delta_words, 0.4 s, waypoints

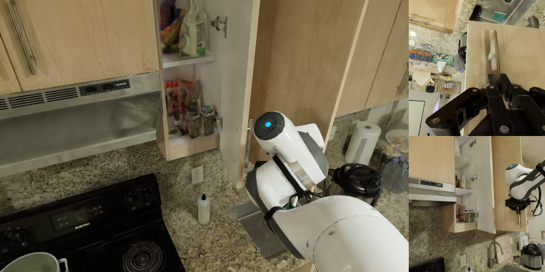R 296 549 681, 48 71 51, -74 1 67, 13. Camera 1282, 0 55 84, 100 0 0

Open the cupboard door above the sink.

R right 2 up 2 tipaway 1 open 24
